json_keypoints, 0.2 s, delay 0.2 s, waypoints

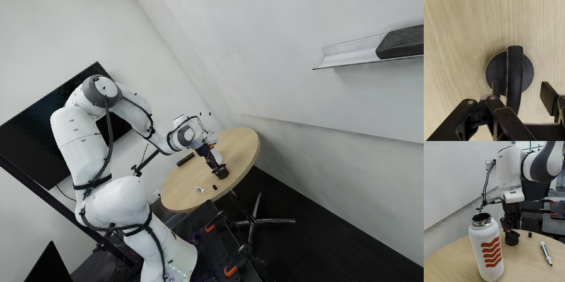R 335 378 64, 0 -1 -100, -30 -96 1, 51. Camera 261 -606 593, 13 92 -36, 77 -32 -55
{"arm": {"points": [335.4, 379.6, 184.5, 345.4, 411.7, 64.0, 324.5, 344.2, 65.0]}}

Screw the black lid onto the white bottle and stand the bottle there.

{"arm": {"points": [340.7, 383.5, 174.9, 344.4, 392.9, 54.9, 338.2, 373.8, 54.9]}}
